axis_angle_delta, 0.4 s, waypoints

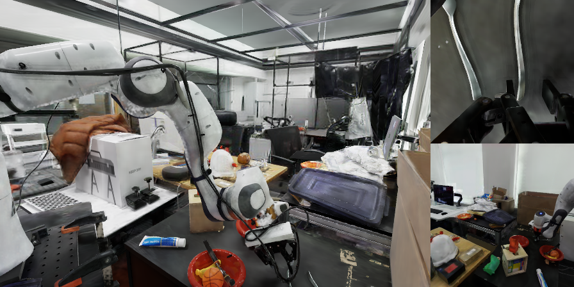R 670 -224 25, 16 -37 -92, -62 69 -38, 37. Camera 173 -567 551, 56 81 -20, 82 -57 -1

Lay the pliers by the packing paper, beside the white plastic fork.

position: -10.4 8.8 8.0; rotation: 0.30 0.02 0.95 16.3; gripper: 3.7
